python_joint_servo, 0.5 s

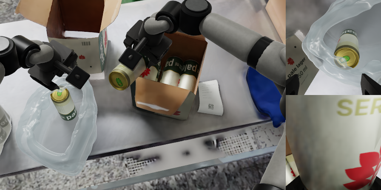R joints -83 39 -71 -83 8 -12 -74, 489 -65 296, -1 24 -97, 71 68 16, 56. L joints -94 44 -88 -77 10 -25 -64, 481 146 292, 6 -17 -98, -69 71 -17, 63. Camera -8 40 1100, 43 -10 -90, -22 -98 0
right.servo_j([-1.450, 0.673, -1.244, -1.446, 0.144, -0.212, -1.287])
right.gripper.move(0.056)
left.servo_j([-1.646, 0.761, -1.541, -1.349, 0.169, -0.430, -1.113])
left.gripper.move(0.063)

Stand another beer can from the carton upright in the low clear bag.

right.servo_j([-1.385, 0.746, -1.194, -1.478, 0.417, -0.135, -1.257])
right.gripper.move(0.042)
left.servo_j([-1.797, 0.985, -1.620, -1.681, 0.421, -0.194, -0.900])
left.gripper.move(0.070)
